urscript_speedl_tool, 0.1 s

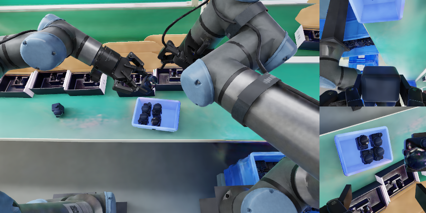R 18 494 361, -41 91 2, -86 -40 32, 87. L -71 509 342, 78 58 -23, 28 0 96, 51. Camera 772, -5 89 45, 100 6 0

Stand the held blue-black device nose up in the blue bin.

speedl(in_tool([0.083, 0.093, -0.020, -0.43, -0.20, -0.13]), a=5) # right
rq_move(0) # right
speedl(in_tool([0.000, 0.000, 0.000, 0.00, 0.00, 0.00]), a=5) # left
rq_move(224) # left
